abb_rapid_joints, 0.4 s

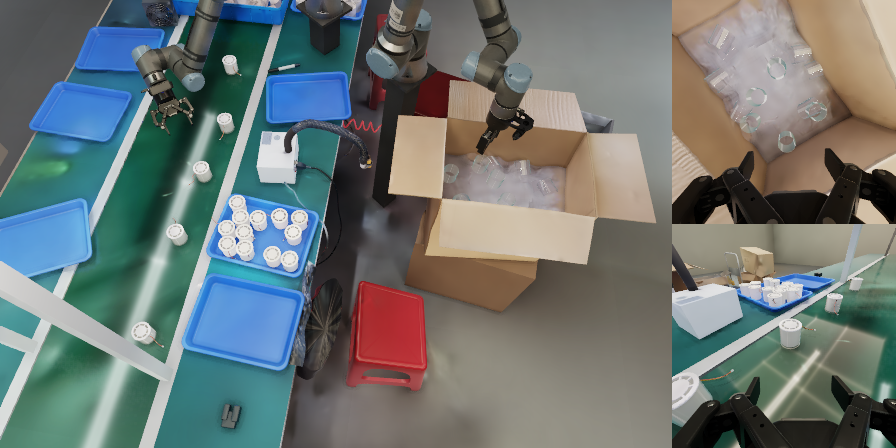R joints -94 -159 -78 -21 150 -76, 745 -189 85, 18 85 -50, 98 -21 0, 87. L joints 12 -99 -134 -37 90 3, 52 649 203, 0 0 -100, 99 15 0, 87. Camera 1072 1026 1466, -31 -35 -88, -74 67 0
T_ROB_R: MoveAbsJ [-94.4,-158.6,-77.8,-21.4,149.6,-76.0], vmax, fine, tool0;
T_ROB_R: g_MoveTo 87.3;
T_ROB_L: MoveAbsJ [11.6,-99.5,-134.0,-36.7,89.9,2.5], vmax, fine, tool0;
T_ROB_L: g_MoveTo 87.4;

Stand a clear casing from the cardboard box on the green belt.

T_ROB_R: MoveAbsJ [-94.2,-160.1,-76.5,-21.7,150.3,-76.9], vmax, fine, tool0;
T_ROB_L: MoveAbsJ [11.7,-99.7,-134.1,-36.2,89.9,2.6], vmax, fine, tool0;
